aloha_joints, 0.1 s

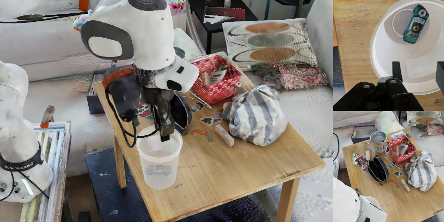R joints -2 -21 -21 -126 -5 109 -34, 418 -194 180, 6 3 -100, -25 97 2, 39. Camera 376 -894 867, 6 74 -66, 100 -9 -1
[-0.036, -0.374, -0.370, -2.197, -0.092, 1.902, -0.598, 0.44]

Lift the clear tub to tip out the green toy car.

[-0.036, -0.373, -0.370, -2.197, -0.092, 1.903, -0.599, 0.45]
